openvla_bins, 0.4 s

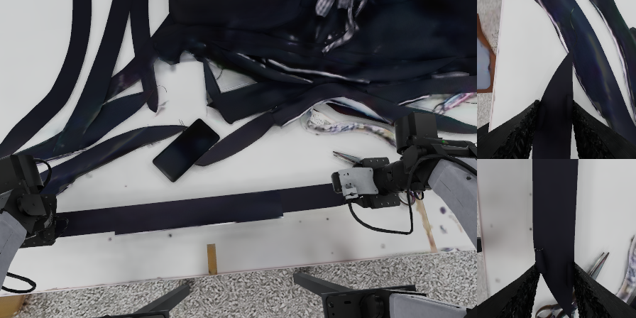R 263 71 695, -30 29 91, -13 -96 26, 46. L -437 145 669, -47 30 83, -13 -95 28, 48. Camera 750, 1 -29 -96

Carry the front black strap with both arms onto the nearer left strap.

92 119 123 136 122 123 1 96 132 119 130 120 123 10
